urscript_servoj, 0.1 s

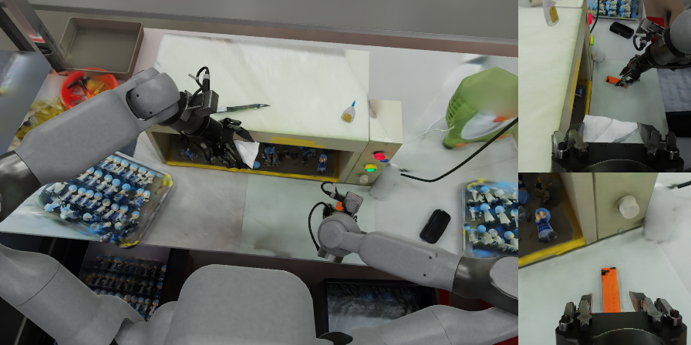R joints 58 28 -112 133 143 10 64, 411 -273 23, 48 -17 -86, -35 -94 0, 50. L joints 97 55 -72 -97 -92 20 53, 450 0 287, 1 -62 -78, -100 -2 0, 72. Camera 51 -46 1124, 39 2 -92, 9 -100 1
servoj([1.0194, 0.4878, -1.9590, 2.3152, 2.5025, 0.1827, 1.1170]) # right
rq_move(111) # right
servoj([1.6904, 0.9645, -1.2653, -1.6881, -1.5973, 0.3568, 0.9260]) # left
rq_move(45) # left

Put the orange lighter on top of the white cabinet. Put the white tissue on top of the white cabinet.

servoj([1.0083, 0.4925, -1.9618, 2.3051, 2.4966, 0.1862, 1.1076]) # right
rq_move(110) # right
rq_move(82) # left
